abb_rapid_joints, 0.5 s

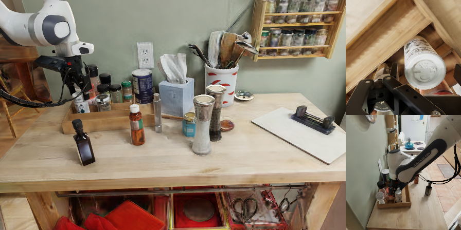R joints 15 6 20 -130 -3 138 22, 432 308 104, 0 0 -100, -26 96 0, 80. Camera 176 -568 494, 55 66 -50, 76 -65 -3
MoveAbsJ [15.3,5.7,20.3,-130.3,-3.3,137.9,21.6], vmax, fine, tool0;
g_MoveTo 79.8;

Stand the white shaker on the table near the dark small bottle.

MoveAbsJ [15.1,4.9,20.2,-131.5,-3.0,138.3,21.1], vmax, fine, tool0;
g_MoveTo 25.3;
